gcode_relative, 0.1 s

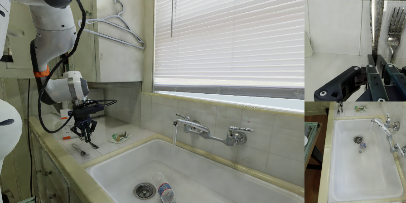R 298 428 232, 13 -8 -99, -97 -19 -11, 8. Camera 130 -351 567, 59 79 -18, 80 -60 1

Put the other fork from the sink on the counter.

G91 G1 X-0.4 Y0.6 Z-2.9 A0.0 B0.0 C0.0 S0.0
